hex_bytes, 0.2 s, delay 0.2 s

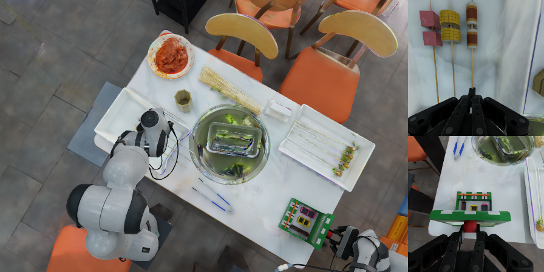R 520 1289 -237, -38 91 19, 44 -1 90, 27. L -188 1441 201, 5 100 -4, 54 1 84, 2. Camera 1475, 0 99 14, 100 0 0

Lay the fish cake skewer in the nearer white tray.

800800800800800800B687FC801800800800800FFF
